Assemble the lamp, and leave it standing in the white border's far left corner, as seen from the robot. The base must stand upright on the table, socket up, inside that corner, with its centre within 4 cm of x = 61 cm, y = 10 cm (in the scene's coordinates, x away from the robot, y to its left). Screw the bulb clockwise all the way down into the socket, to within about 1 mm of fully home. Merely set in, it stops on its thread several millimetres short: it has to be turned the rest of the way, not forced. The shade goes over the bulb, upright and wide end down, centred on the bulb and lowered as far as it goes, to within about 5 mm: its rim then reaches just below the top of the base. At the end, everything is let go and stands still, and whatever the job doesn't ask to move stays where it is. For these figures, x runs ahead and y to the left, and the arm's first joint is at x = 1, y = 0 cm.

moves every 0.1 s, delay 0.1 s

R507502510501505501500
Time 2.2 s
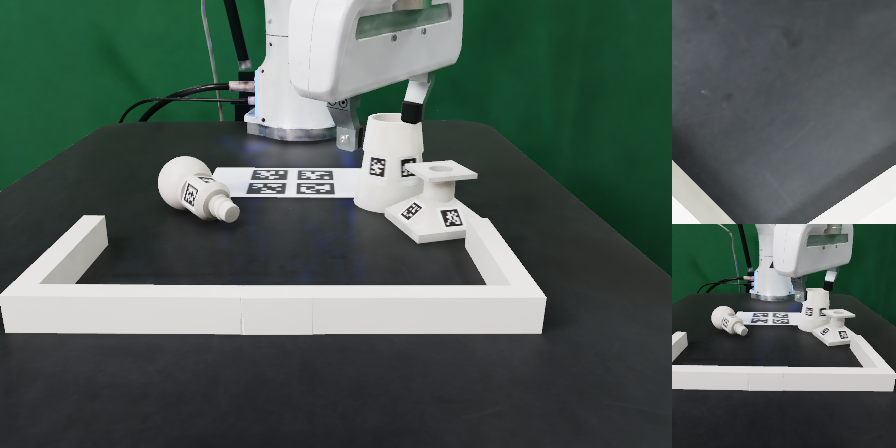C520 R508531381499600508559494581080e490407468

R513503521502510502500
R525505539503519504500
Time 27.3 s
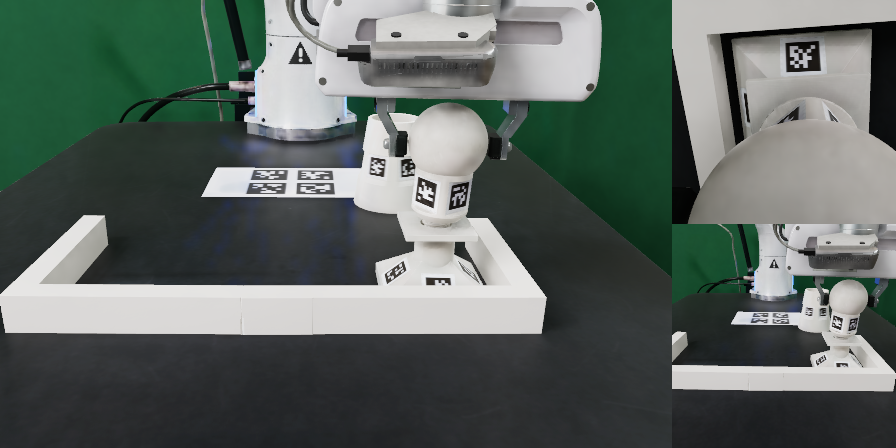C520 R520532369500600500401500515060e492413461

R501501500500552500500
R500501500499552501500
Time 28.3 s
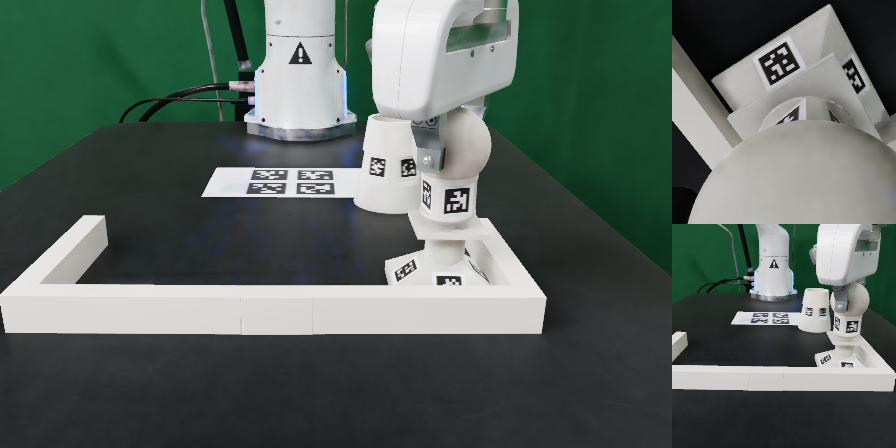C520 R520533370500600500559500581060e504413464

R501501500500552501500
R501501500500552501500
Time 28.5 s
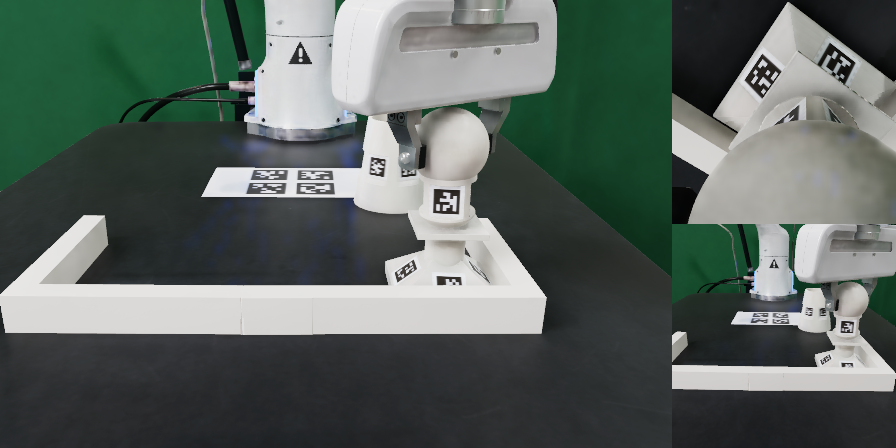C520 R519533370500600500586500551060e507414464

R502501499500552501500
R502500499500552500500
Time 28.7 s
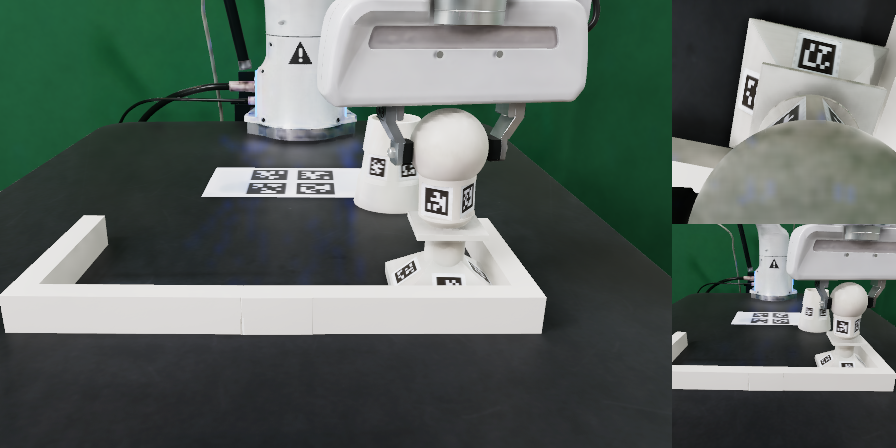C520 R519533370500600500599500512060e509414465

R502500499500552500500
R502500500500552500500
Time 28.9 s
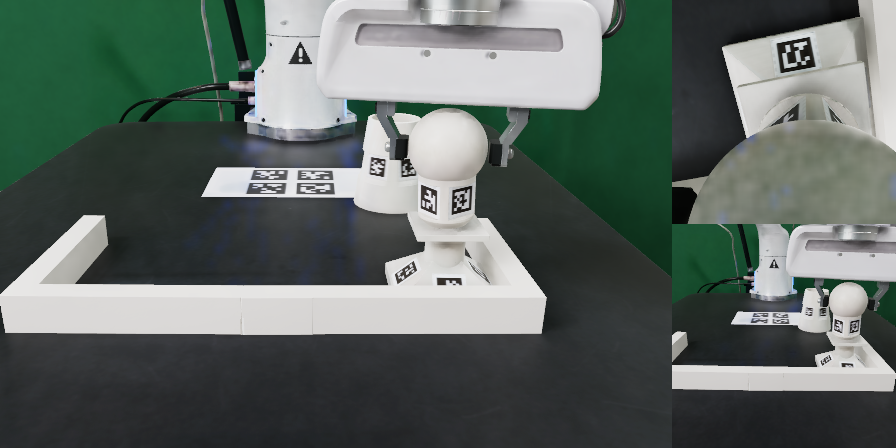C520 R520533370500600501596500472060e512415466

R502501500500552501500
R502500499500552501500
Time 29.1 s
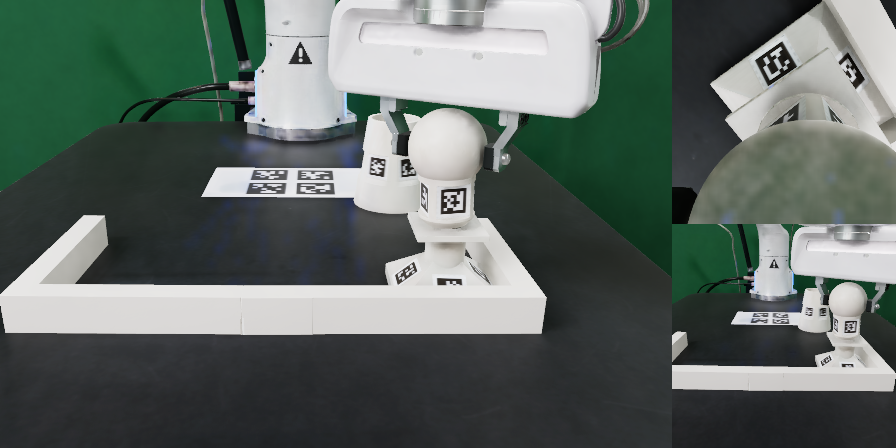C520 R520533370500600501577500436060e515415466

R502500499500552501500
R501500499500552500500
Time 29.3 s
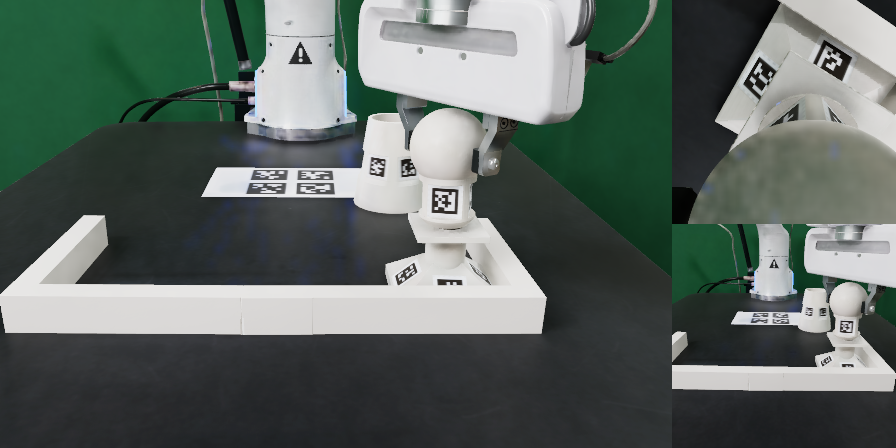C520 R520533370500600501545500411060e518416467

R500500499500552500500
R500500500500552501500
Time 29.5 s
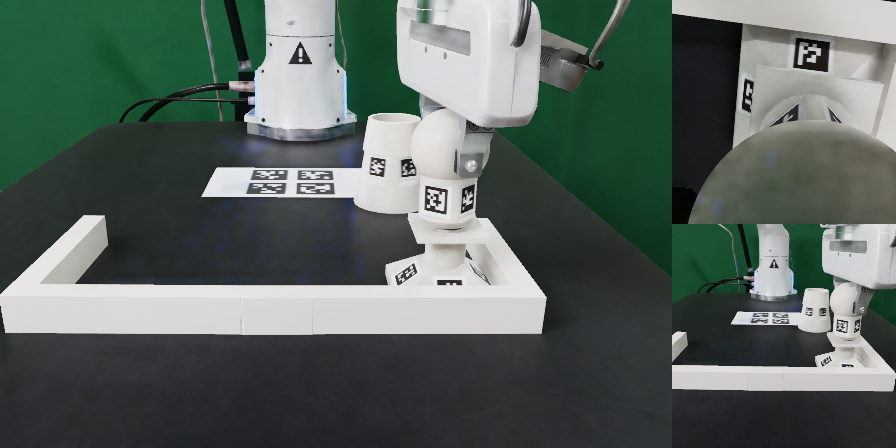C520 R520533370501600500505500400060e520417468

R501500500500542501500
R502500499500533501500
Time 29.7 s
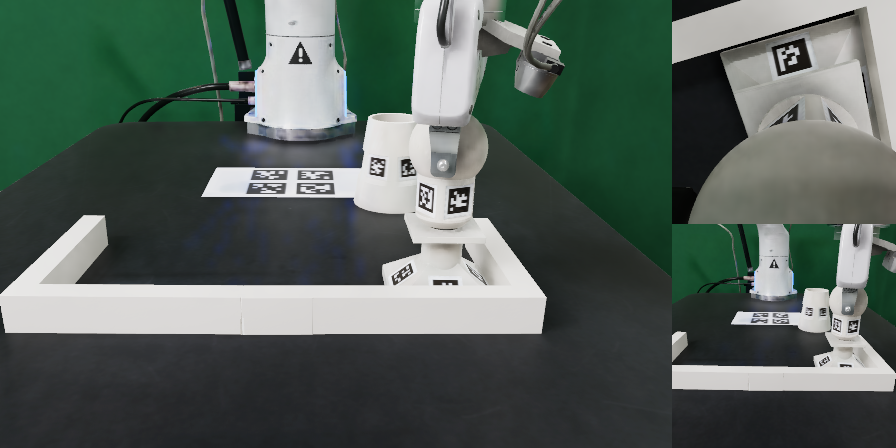C520 R520533370500600500468501405060e523418469

R500501499500524500500
R499501499500517500500
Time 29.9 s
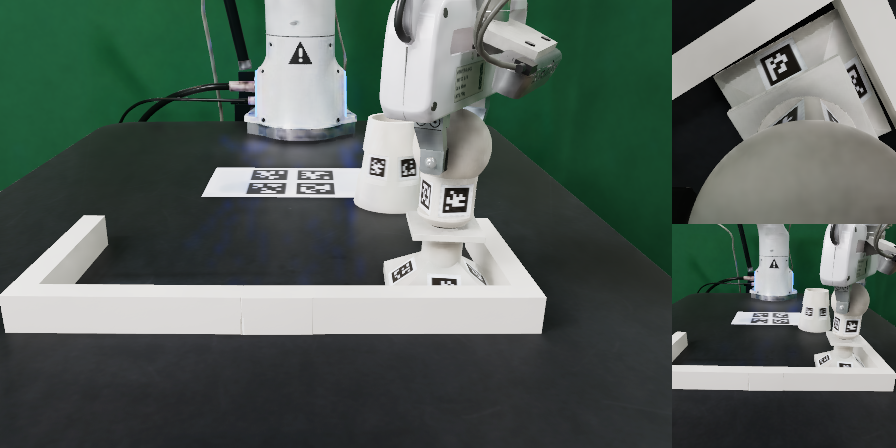C520 R521533370500600500448501415060e525419469

R500500499500509500515e514508504
R500500499500502501515e514508504
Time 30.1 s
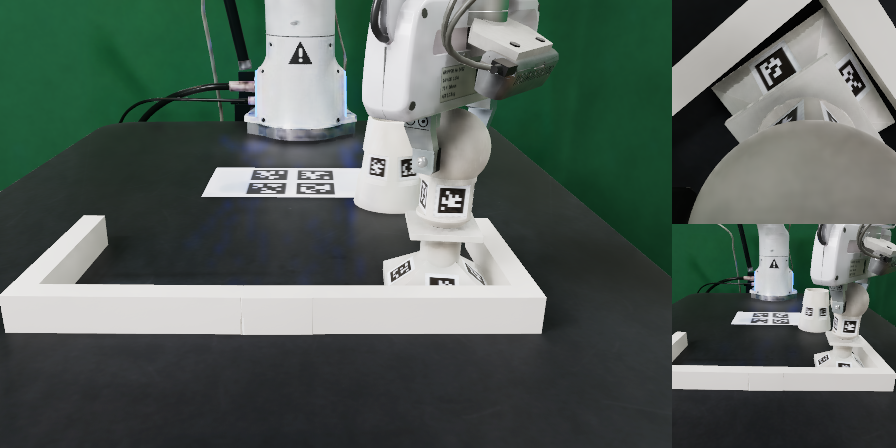C520 R520533370501600501439501421062e526420470

R501500499500499501509
R499501500
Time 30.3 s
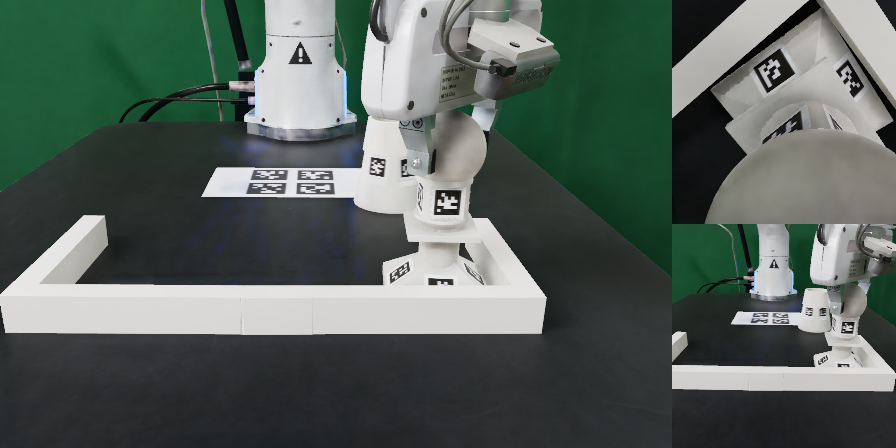C520 R521533369500600501439500421073e529422470

R497500500
hold
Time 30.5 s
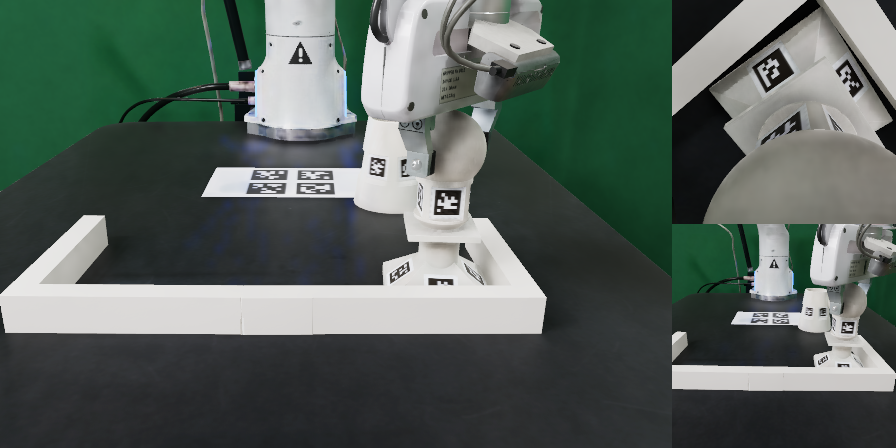C520 R520534369500600501439500421074e529422470

hold
hold
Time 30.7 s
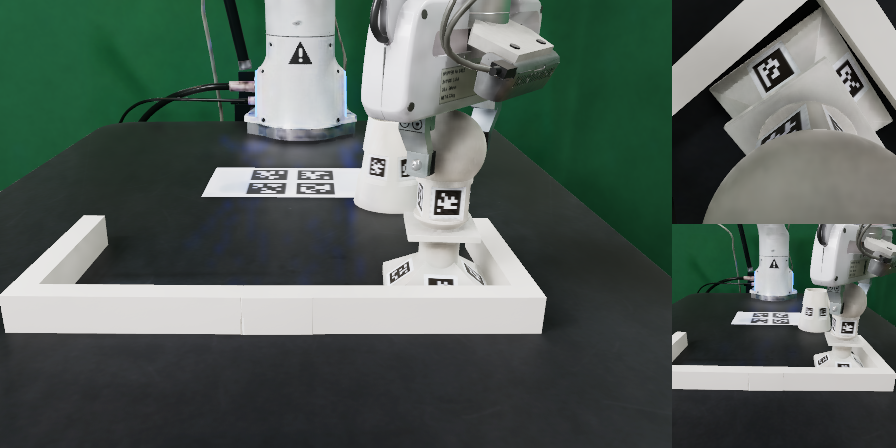C520 R521534369500600501439500421074e529422470

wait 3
R500485500
R500470501
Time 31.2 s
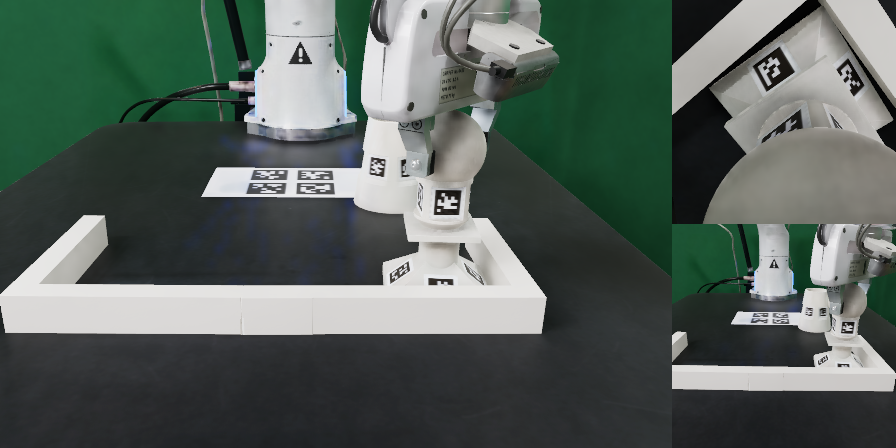C520 R520533369500600500439500421074e528421471

R499457516501497499500
R497458529501493499500e496471536
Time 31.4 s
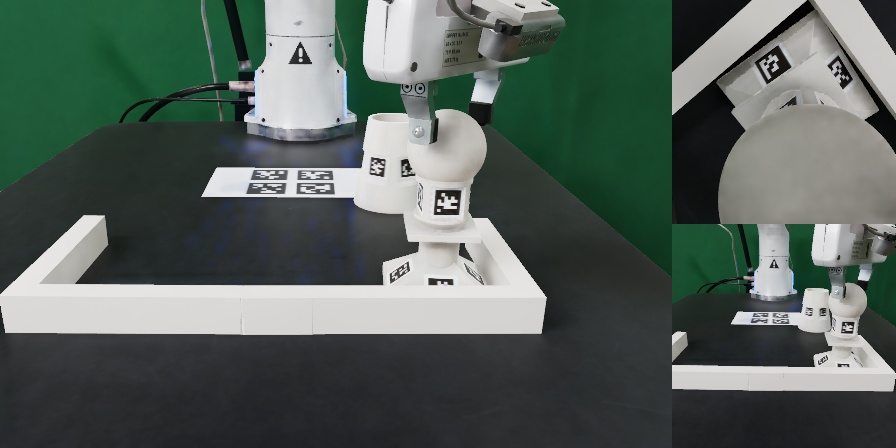C520 R520525370500600500440500420074e527417474

R496478545502477498506e490470538
R498496553503464497506
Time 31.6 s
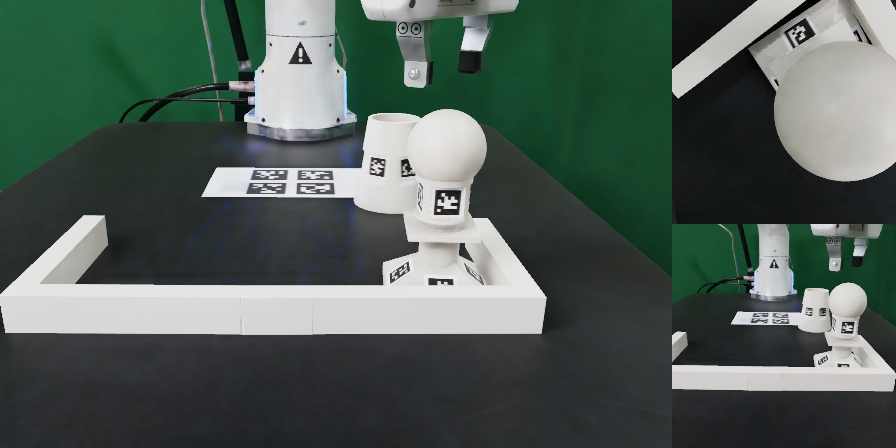C520 R520517377501600502449502414075e524410481

R493511556503460495500
R490511553502458493500
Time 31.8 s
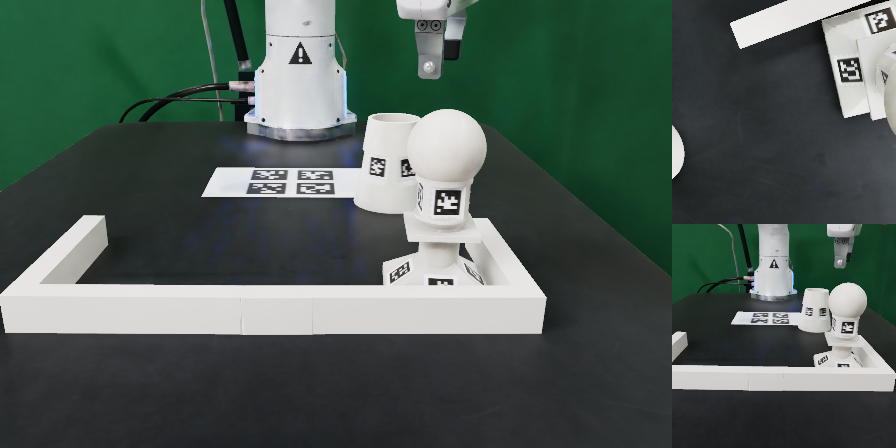C520 R520518389503600505476506403079e519405487

R493513552502457493500
R495515552501457493500
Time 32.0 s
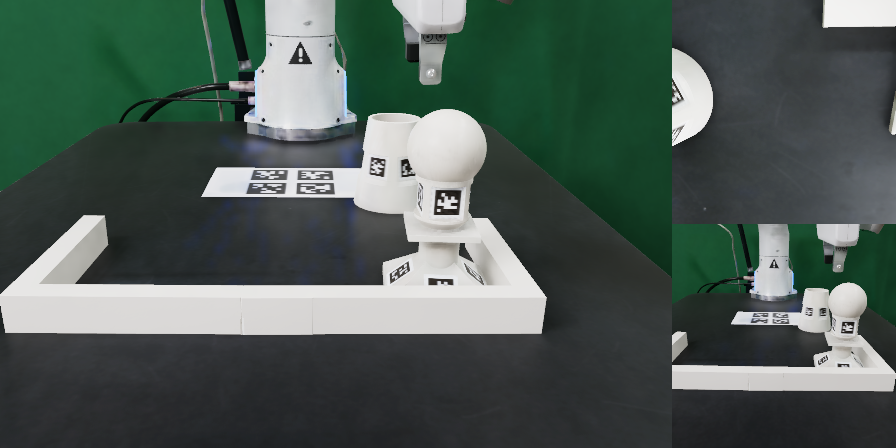C520 R518521401506599509510508401079e510399491

R495515552500457492500
R494514551500458490500
